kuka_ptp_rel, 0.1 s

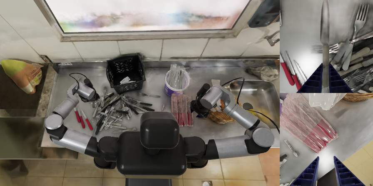R joints -76 -107 55 -129 -114 85 1, 240 -300 182, 0 1 -100, -71 -70 0, 35. L joints -71 95 -74 -101 90 67 51, 378 415 72, 17 9 -98, 20 -98 -5, 14. Camera -46 38 1219, 39 2 -92, 0 -100 -2

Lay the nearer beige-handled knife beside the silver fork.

R: GRIP(35.3)
L: PTP_REL {A1 2.23, A2 -3.26, A3 3.62, A4 8.22, A5 0.48, A6 0.49, A7 8.08}
L: GRIP(0.0)
